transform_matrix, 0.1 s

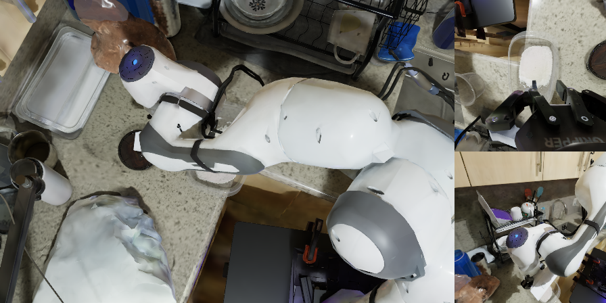R 365 388 152, -4 -25 -97, 12 96 -25, 42. Camera 50 290 1211, 26 3 -97, 11 -99 0
matrix: -0.992 0.118 -0.036 0.365 0.123 0.960 -0.251 0.388 0.005 -0.254 -0.967 0.152; gripper: 0.042

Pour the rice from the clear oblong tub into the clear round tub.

matrix: -0.983 0.177 -0.052 0.379 0.184 0.946 -0.268 0.416 0.002 -0.273 -0.962 0.118
